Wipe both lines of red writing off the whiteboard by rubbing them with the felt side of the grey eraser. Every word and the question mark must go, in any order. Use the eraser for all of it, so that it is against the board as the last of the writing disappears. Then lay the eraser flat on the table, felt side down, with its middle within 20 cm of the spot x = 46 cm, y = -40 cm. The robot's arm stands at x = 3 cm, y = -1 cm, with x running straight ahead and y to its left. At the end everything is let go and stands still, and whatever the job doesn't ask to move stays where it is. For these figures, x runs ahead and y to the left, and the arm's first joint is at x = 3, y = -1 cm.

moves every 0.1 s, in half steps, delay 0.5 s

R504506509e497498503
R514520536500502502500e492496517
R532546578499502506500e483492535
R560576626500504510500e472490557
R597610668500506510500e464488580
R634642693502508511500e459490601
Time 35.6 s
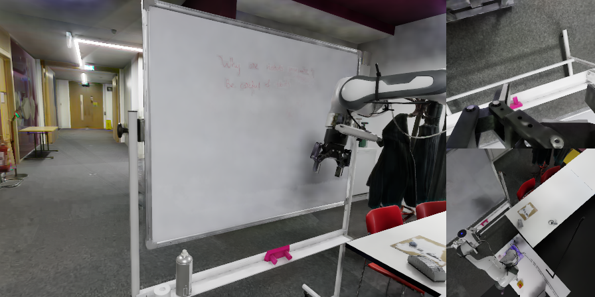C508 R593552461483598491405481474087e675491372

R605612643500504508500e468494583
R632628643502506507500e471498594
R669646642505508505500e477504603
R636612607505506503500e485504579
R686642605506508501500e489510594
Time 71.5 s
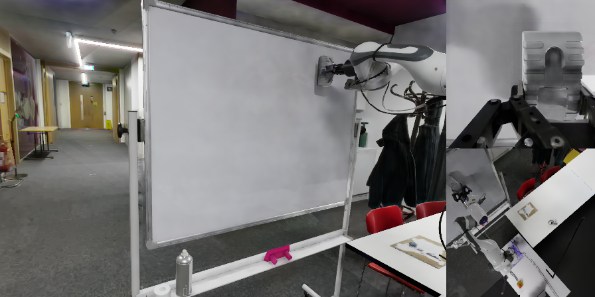C508 R619445553448502585415497448056e672491398

R509516395506476501490
R510516389506474501490
R509516385506472501490
R510516375506470501490
R508514393506474499490
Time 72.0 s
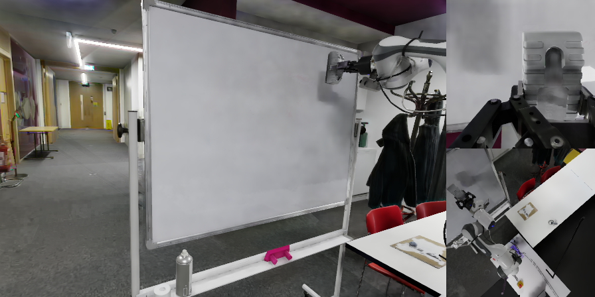C508 R622444537439499579421495439056e688492388

R509514389506474499490
R508516385506474499490
R507514376508472500490
R505516394506476499490
R509516395506476499490
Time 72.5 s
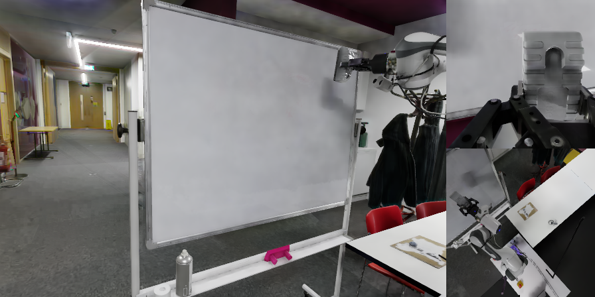C508 R626443523431495572428494431056e701497380

R508516399506478499490
R507516405506480499490
R505516411506480499490
R503518420507482498490
R499518438505486497490
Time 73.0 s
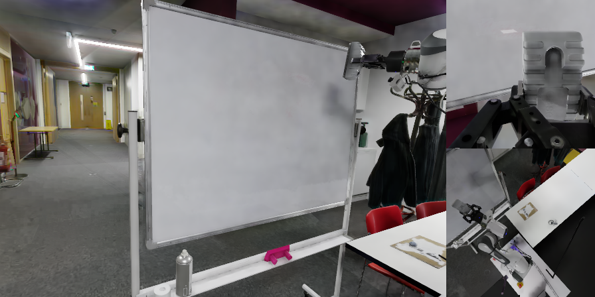C508 R629443508424492564436493423056e712503373

R497516444505488497490
R496516450505490497490
R495514452505490497490
R497514452505490497490
R497514452505490497490
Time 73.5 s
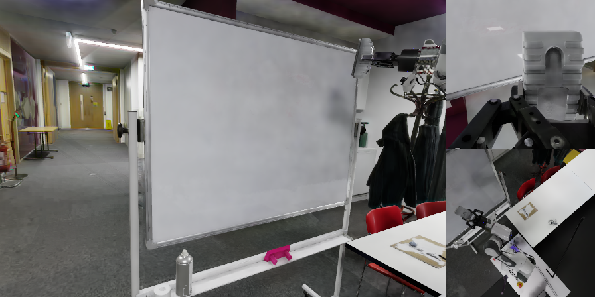C508 R631442497419490558443494418056e718509369

R497514452505490497490
R497514454505490497490
R495516462503490497490
R494516466503492497490
R493516471503494497490
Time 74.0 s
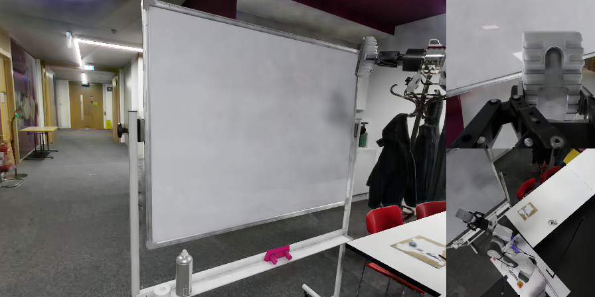C508 R632442494418489556445494417056e721511368

R492514473503494497490
R492514473503494497490
R494514474503494497490
R495512476502494499490
R498508483
